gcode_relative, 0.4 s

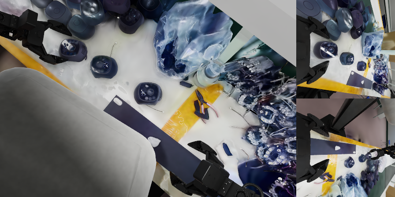R 212 -141 114, -13 63 -77, 98 21 0, 92. L 211 398 27, 48 -53 -70, -74 -67 0, 92. Camera 175 -47 885, 12 13 -98, 72 -69 0

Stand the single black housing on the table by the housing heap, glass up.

T2 G91 G1 X-27.4 Y30.0 Z74.7 A-0.1 B-0.2 C0.0 S92.4
